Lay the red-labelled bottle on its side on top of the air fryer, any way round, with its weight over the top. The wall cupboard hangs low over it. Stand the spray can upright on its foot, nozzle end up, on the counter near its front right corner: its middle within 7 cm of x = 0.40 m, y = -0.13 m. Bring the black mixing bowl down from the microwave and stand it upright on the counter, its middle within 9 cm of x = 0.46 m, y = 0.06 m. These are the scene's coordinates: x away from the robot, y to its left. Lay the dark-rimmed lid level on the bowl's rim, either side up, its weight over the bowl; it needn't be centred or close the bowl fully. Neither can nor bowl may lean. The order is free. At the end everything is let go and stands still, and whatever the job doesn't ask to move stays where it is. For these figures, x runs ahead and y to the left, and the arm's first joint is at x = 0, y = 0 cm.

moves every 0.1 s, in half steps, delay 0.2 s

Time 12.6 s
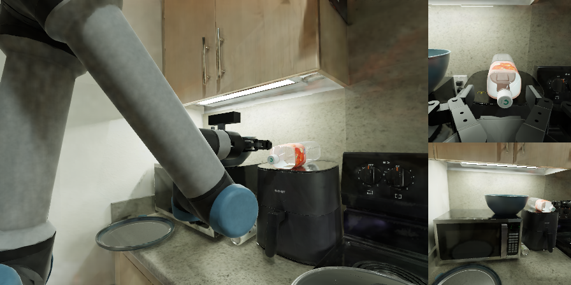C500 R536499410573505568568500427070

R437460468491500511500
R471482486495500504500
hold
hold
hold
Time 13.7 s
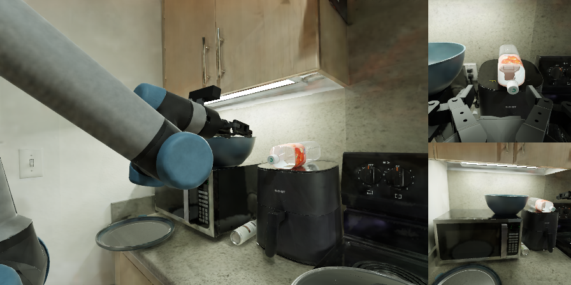C500 R524496406569524568570503428070

R514764629477478578500
R490772613476480577500
R473752592477484571500
R464708565482490557500
R470636538488494537500
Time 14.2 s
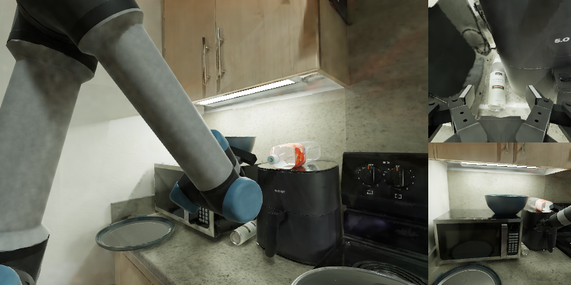C500 R528550433533564569571532437070

R485562516495498516500
R497516505
hold
hold
hold
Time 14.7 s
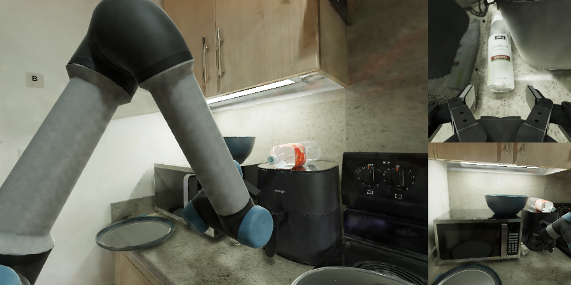C500 R523572439516574565565542437070

hold
R501508510497498498500
R503518517494496494500
R505524522491494492500
R505526522492494490500
R502516516494496494500
R503518514
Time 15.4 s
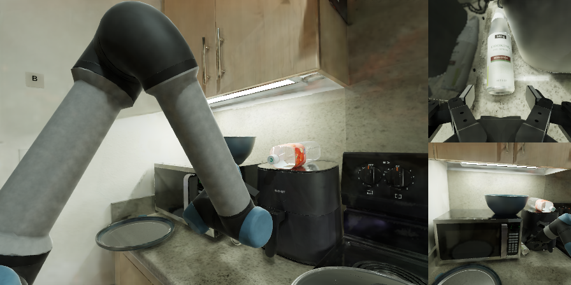C500 R524575442517576563568537437070

R505518515
R507526522
R506526520
R505518515
R505518515
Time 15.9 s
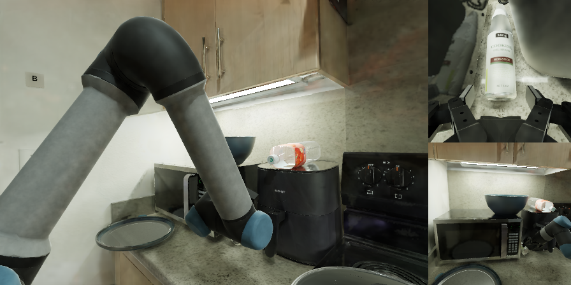C500 R525580446517577562569535437070

R506518516
R506526520
R506520516
R505518515
R505514510
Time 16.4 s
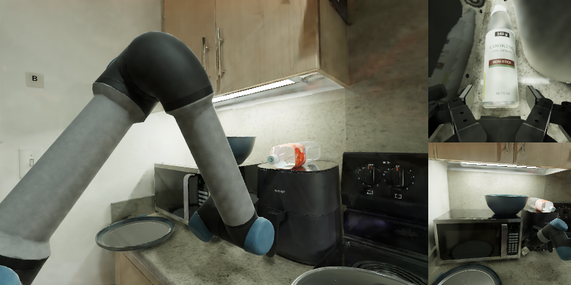C500 R526585450517577562569535437070

R502510508498500499460
R502504504498500499460
R500500500498500499460
R502498501500500500460
R500498500500500500460
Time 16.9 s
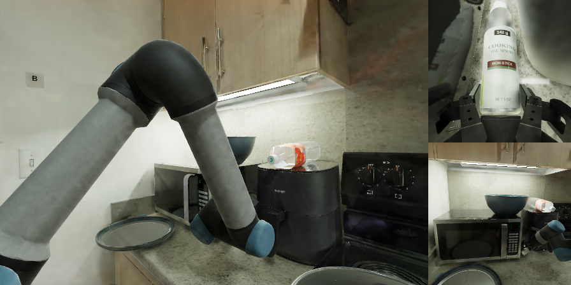C500 R526587452518577561570534437051

R500498500500500500460
R501500498500500500460
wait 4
R476472475
R453444448
R459448454
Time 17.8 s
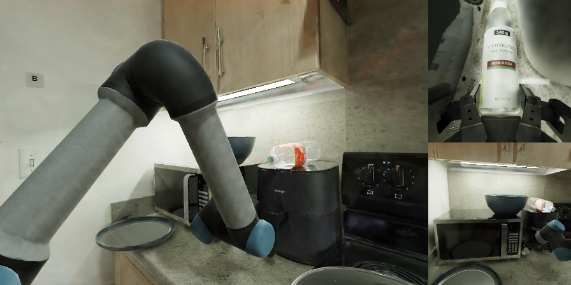C500 R526587451517577561570534437050

R484474480
hold
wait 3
R473474472496500495490
R442450446490500489490
R419430423487502484490
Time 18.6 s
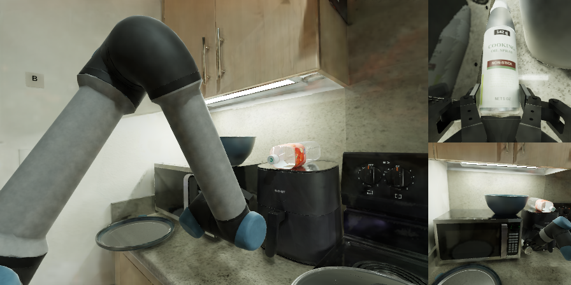C500 R520580445518577561570534437050

R419430423485506483490
R421430424482516484490
R421432427482524484490
R430438432481532485490
R435444436481536485490
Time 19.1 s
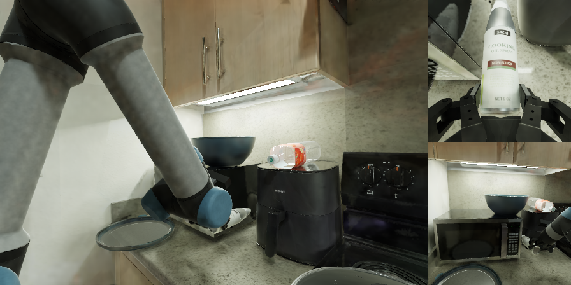C500 R504565429530581550569518430050

R452464452486532488490
R465480465491526492490
R477494473493522496490
R477494473493522496490
R483504475495524497490
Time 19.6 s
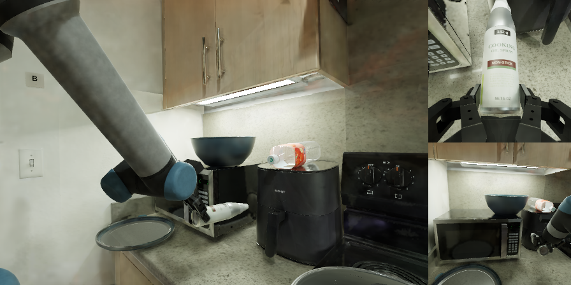C500 R493556417547582532551504414050

R490514479497526498490
R493524478498528499490
R494518487498520499490
R496520488498518499490
R498526489500518500490
